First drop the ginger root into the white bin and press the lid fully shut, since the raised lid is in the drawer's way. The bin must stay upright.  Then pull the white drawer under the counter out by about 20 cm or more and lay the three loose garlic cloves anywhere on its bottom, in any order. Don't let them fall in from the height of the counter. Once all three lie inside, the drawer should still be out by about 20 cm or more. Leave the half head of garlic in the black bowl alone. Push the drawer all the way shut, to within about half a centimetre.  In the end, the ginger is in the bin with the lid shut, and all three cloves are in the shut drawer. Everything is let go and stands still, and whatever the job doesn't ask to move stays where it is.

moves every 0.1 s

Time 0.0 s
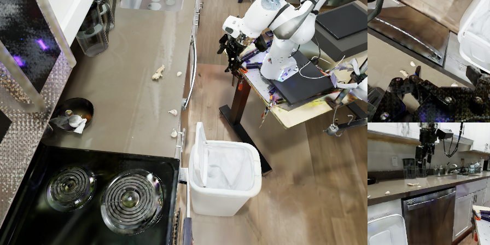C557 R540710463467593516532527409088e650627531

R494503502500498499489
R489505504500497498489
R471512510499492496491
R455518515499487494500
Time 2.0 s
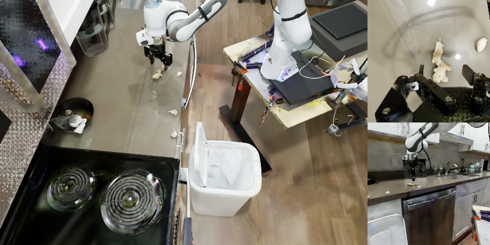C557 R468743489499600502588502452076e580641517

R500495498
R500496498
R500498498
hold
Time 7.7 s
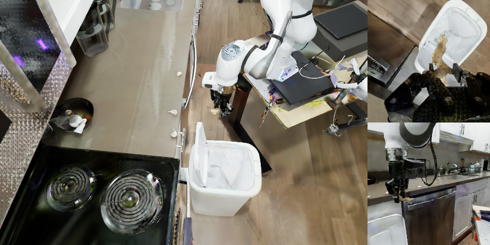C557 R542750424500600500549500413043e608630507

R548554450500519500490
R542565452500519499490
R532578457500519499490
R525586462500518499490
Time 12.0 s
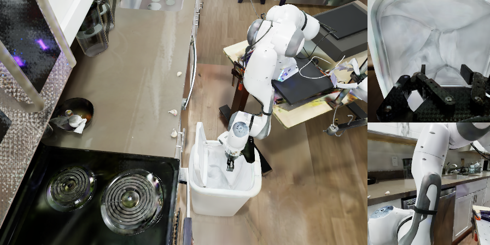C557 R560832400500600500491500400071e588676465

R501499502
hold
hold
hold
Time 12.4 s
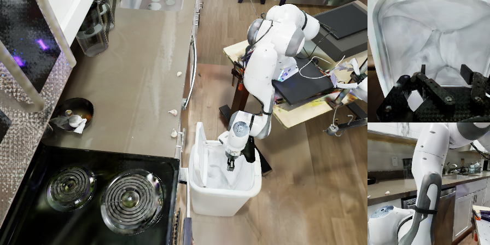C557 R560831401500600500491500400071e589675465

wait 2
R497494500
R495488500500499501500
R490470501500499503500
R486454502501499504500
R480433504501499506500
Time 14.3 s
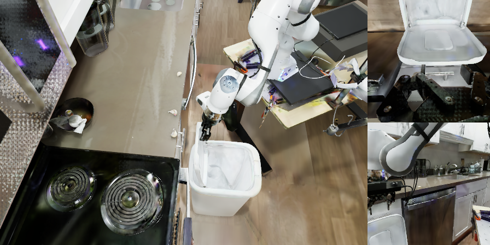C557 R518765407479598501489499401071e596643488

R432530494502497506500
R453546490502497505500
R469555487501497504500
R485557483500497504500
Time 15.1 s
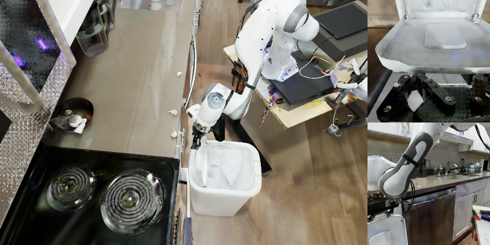C557 R513787407479598504492502400071e588655479

R542506484498499501500
R547503487498500500500
R552505491498500499500
R562511492498500498500
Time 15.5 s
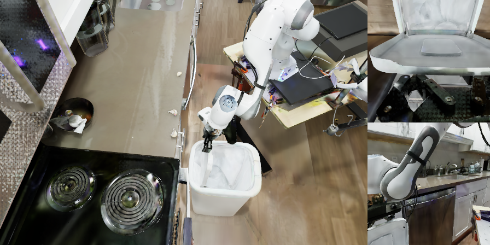C557 R526786404482598504492502400071e593652479

R570515491498500497500
R578522490498500497500
R581528490497501496500
R577536490497501496500
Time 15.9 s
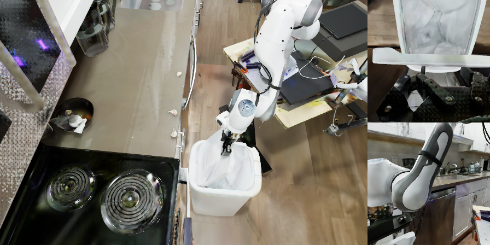C557 R550793403488599504493503400071e598650478

R571541490496501496500
R559553489496502495500
R550565488496502495500
R538574487496502495500
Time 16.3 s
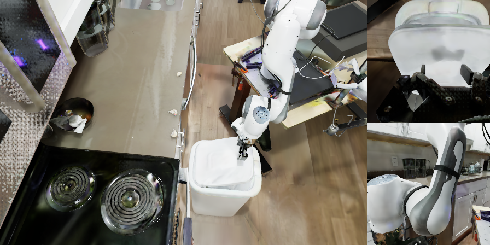C557 R570805403494600504494503400071e601654473

R530578486496502495500
R519577484496502496500
R509574482496503497500
R501562480496503498500
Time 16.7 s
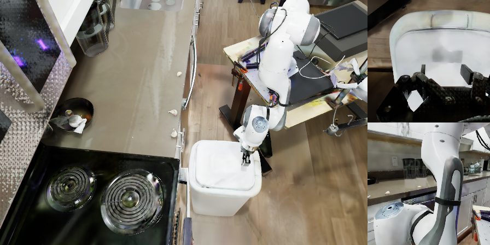C557 R578824404499600504494504400071e598666465

R498553480496502499500
R496542481496502500500
R496534483496502500500
R496525484496501500500
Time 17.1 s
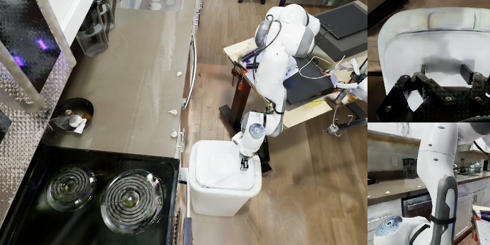C557 R578835403501600504493504400071e596674461

R496518485496501501500
R496513486496501501500
R496511487496501501500
R497510488496501501500
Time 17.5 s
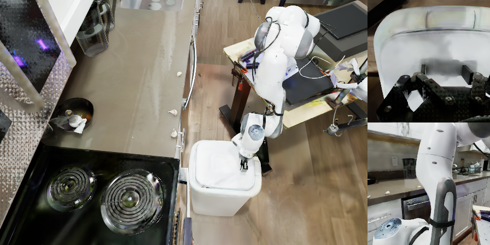C557 R578836402501600503493503400071e595676461

R497510489497501501500
R498510492
R498509494
R498509494
R498509495
R498508495
R499508495
R499508495
R499508496
R499508496
R499508496
R499508496
R499508496
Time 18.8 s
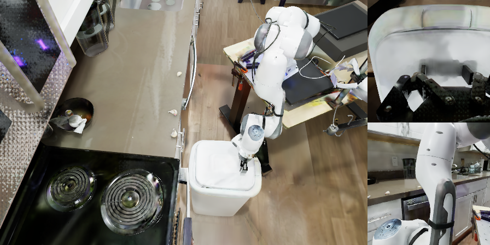C557 R577836400500600501493501400071e595677461

R499508496
R499502496499497500500
R499495496499493500500
R493476498499483500500
R487458499499472500500
R472443505499464500500
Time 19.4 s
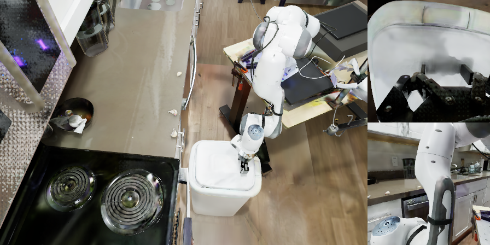C557 R577834398500600499504499400071e594676462

R459433513501459500500
R447433522502456501500
R442437526503455501500
R441444528503454501500
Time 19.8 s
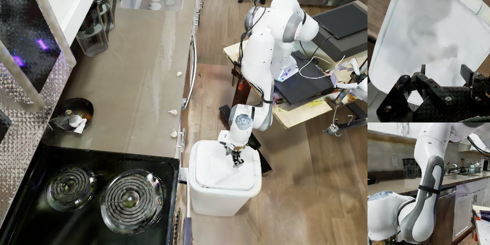C557 R561818398500600497542497409071e585666473

R442449527503453501500
R445455523505456506466
R446458520506460511466
R451461517508466520470
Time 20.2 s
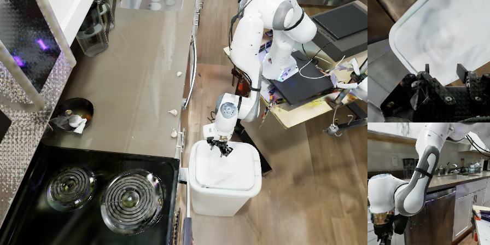C557 R540804404495600497578502438053e578660484

R454462515510470528479
R454461516510472534489
R454459514509474537500
R455458513507476537500
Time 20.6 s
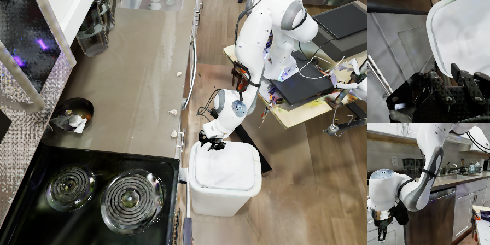C557 R526797406468595500587530461036e584657482

R455457514506477536500
R455457515505478535500
R455458514504478535500
R465464512503482528500
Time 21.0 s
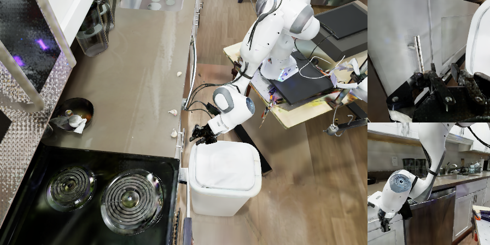C557 R511788409436576494576563484036e593654477

R473469508502486522500
R484476505501492514500
R491480503500496510500
R496483501500498507500
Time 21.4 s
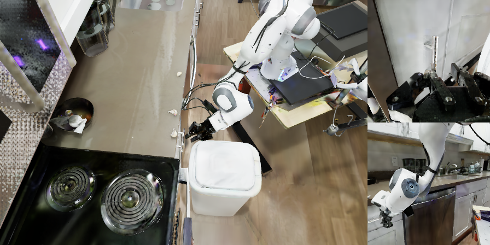C557 R505784410426566487567574494036e595654476

R497484501500499505500
R498485502500500505500
R497485502500500504500
R498487502499500504500
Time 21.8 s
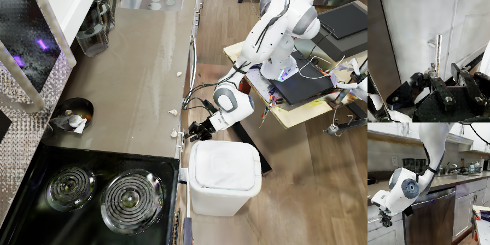C557 R504782410425564487565575494036e596654476

R500490503
R501495504
R502498503
R501500502
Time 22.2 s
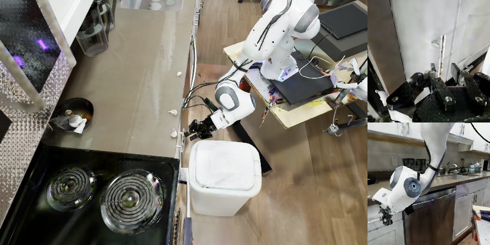C557 R504780411423562486564577494036e597652477

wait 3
R500501499
R500501499
R500501499
R500501499
R500501499
hold
R496504498
R492508497
R484515494
R475522491500499499500
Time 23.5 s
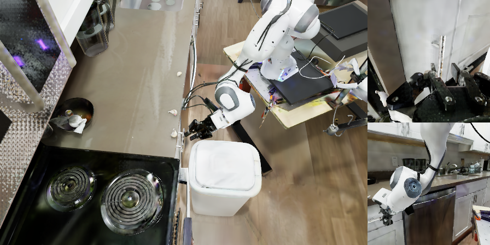C557 R504780411423562486563577494036e596653476

R472525491
R474525491
R482522491500499498490
R490517491499498497490
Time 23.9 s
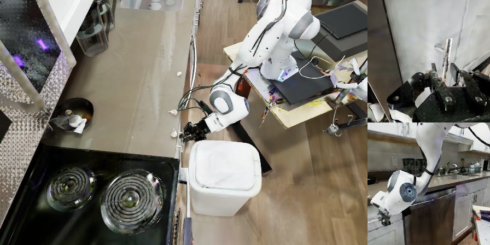C557 R497784410422561487562578494030e593657474

R495513491499498497485
R497510492499498497492
R497509493499499497476
R497508494499499497482
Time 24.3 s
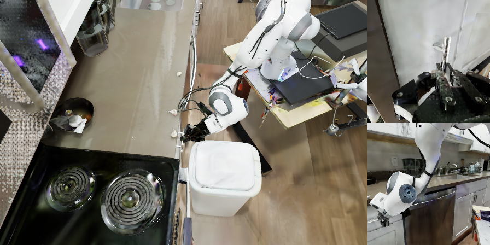C557 R497786409422561487562578495013e593659473

R496506495499499497486
R495505495499499498488
R495505495499499498488
R495505495499499498488
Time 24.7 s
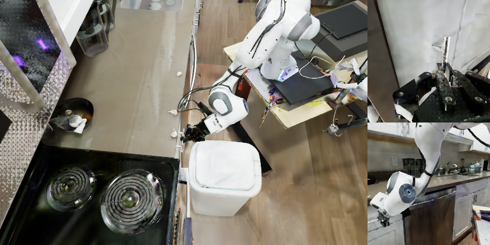C557 R498786409423562486563578495012e592658473

R495505495
R495505495
R495505495
R495505495
R500505495
R505505494
R519505493
R534505492
R557505490
R578505488
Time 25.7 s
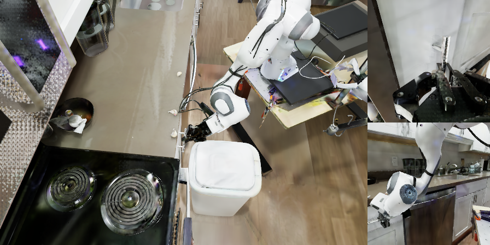C557 R501786409422561486563578494012e594657474

R596505486
R606505485
R609505485500499497490
R609505485500499497490
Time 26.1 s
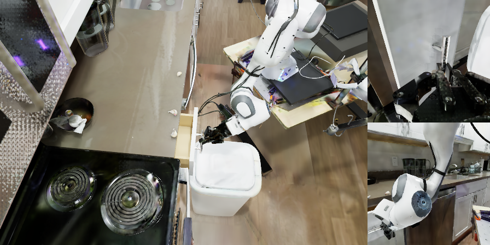C557 R524786407422561487562578494012e603651474

R605505486499499497490
R601505486499499497490
R590505487499499497490
R579505489499499497490
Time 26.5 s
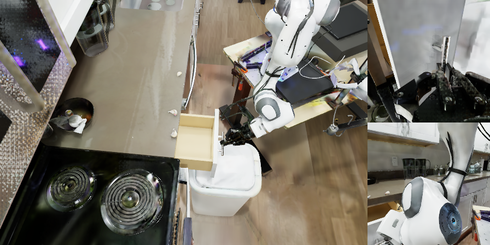C557 R548785405422561487562579495012e611647475

R561505490499499497490
R546505492499499497490
R530505493500500496490
R520505494500500497490
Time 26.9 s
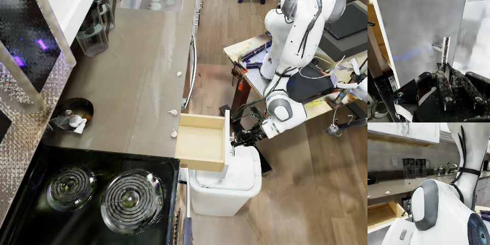C557 R558785404422561486562579495012e615646475

R515506495500500497490
R514506495500500497490
R514505495500500497490
R514505495500500497490
R514505495500500497490
R514505495500500497490
R514505495500500497490
R514505495500500497490
R514505495500500497490
R514505495500500497490
R514505495500500497490
R507503498500500497514
R500501500500500497510
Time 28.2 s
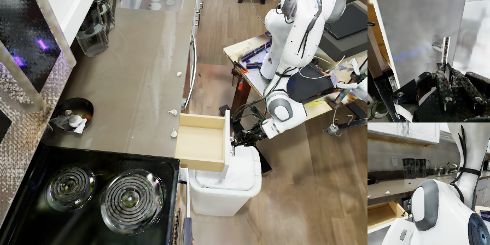C557 R559786404422561486562578494017e615646475

R500501500500500497524
R499500502500500498515
R499501504501500498513
R499501504501500498505
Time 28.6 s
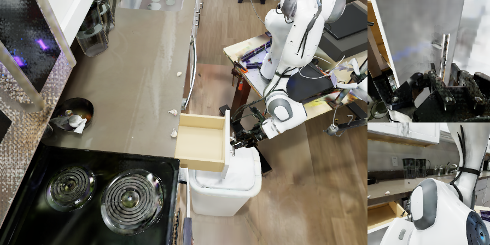C557 R559785403423561485563578494037e615646475

R500501504
R499501504
R499500504
R499500504
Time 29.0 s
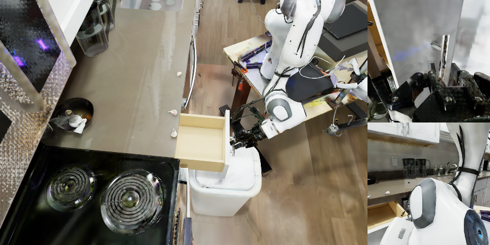C557 R558786403423563485564577494036e615646475

R500499503
R501499503
R501498502
R505494505501500498500
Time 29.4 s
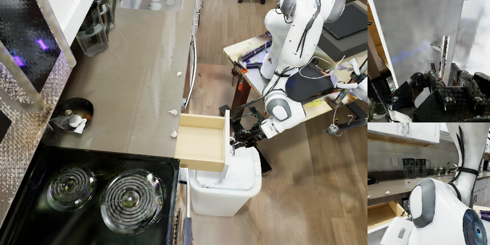C557 R558786403424563485564576494036e615646476

R509490507500500496500
R515476514499500491500
R520463521499501486500
R516442531499501480500
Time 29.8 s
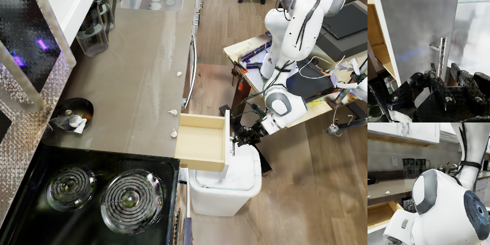C557 R562782406431570485572570495036e615641482

R510425538498501476500
R503417542497501475500
R500433536497500482500
R500441535498500484500
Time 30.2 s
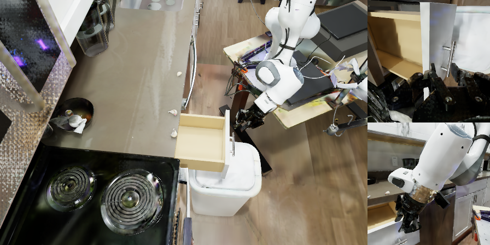C557 R562763413447583483585552493036e616629503

R505460528499500487500
R488464518501501486524
R485475511501501489524
R465471506502502487520
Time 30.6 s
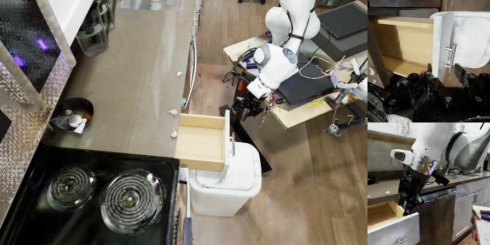C557 R558749419460590482592539491054e621625517

R447478495504503487511
R430483485506504486500
R421489475507504486500
R418499467508504485500
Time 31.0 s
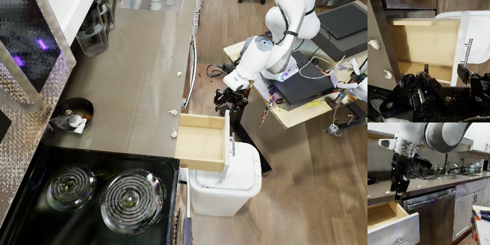C557 R539739418471595485596527488060e617626514

R416506462509504484500
R415510458509504484500
R415512456509503483500
R417514455509503483500
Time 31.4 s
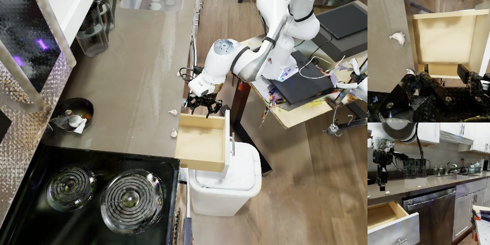C557 R513736411483598493598515484060e604635498

R442516461507502487500
R450520461505502488500
R455523462505502487500
R464521467504501488500
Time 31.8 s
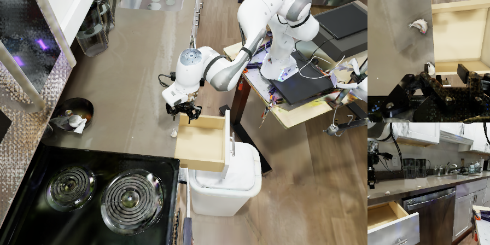C557 R498737406491600498598508482060e591647487

R471521472503501490500
R484521477501500492500
R496518481501500494500
R504514484500500494500
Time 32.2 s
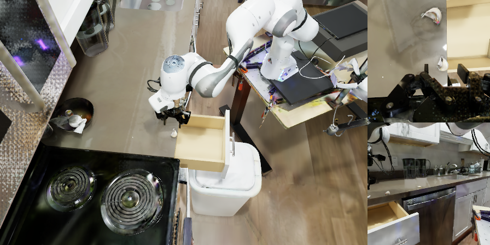C557 R488740401495600500598505481060e581660481

R509511487500500495500
R511510490500500495500
R511510492501500495500
R509510493501500496500
